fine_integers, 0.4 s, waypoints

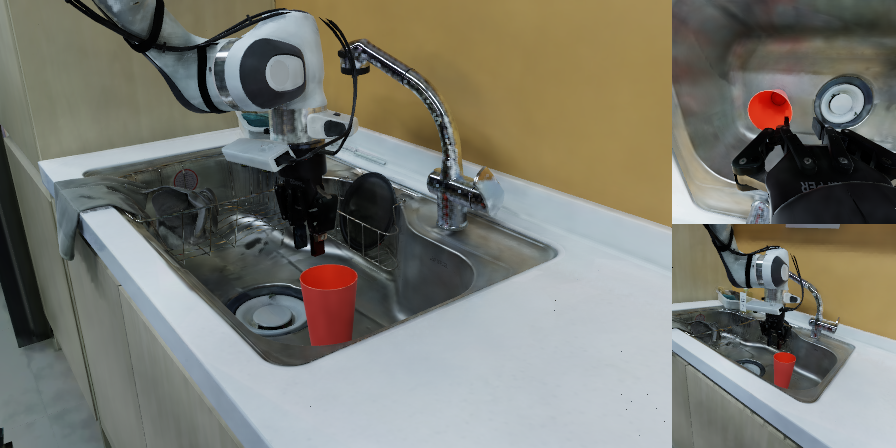R 653 147 267, -1 -13 -99, 1 99 -13, 45. Camera 183 -538 663, 56 73 -40, 79 -61 0
65308,14741,26738,-102,-31257,1974,4470

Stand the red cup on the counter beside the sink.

64714,13897,28042,-61,-31279,2505,4525
